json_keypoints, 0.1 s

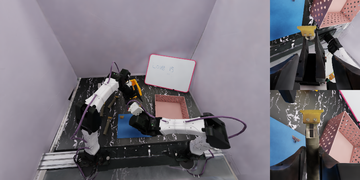R 243 -24 141, 91 3 -42, 30 -73 61, 22. L 289 27 212, -4 -59 -81, 23 -80 56, 59. Camera -124 68 826, 64 -4 -76, -5 -100 1
{"right": {"points": [134.5, -27.2, 191.0, 237.0, -8.7, 127.7, 249.8, -39.5, 153.5]}, "left": {"points": [293.7, 97.1, 309.4, 297.4, -4.7, 234.6, 279.6, 58.4, 189.9]}}

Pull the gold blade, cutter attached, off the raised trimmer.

{"right": {"points": [135.9, -21.0, 208.6, 245.7, -12.8, 160.0, 250.3, -28.2, 171.9]}, "left": {"points": [293.9, 91.2, 302.1, 299.6, -10.5, 227.2, 281.5, 52.6, 182.4]}}
